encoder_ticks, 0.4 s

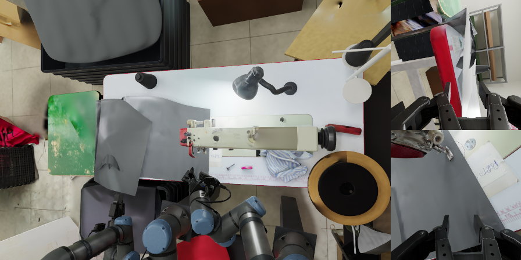R joints 134 -78 142 -187 -90 70, 251 177 67, 39 38 -84, -33 -79 -51, 40. L joints 193 -54 151 -169 -166 29, 61 554 36, 96 15 -22, 24 -15 96, 46. Camera 464 -140 1218, -3 29 -96, 13 -95 -29
3578,1158,3667,-84,1022,2843,40,4243,1434,3770,130,154,2374,46

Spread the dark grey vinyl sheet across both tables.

3581,1339,3691,-427,1005,3084,40,4180,1583,3769,-287,146,2098,41
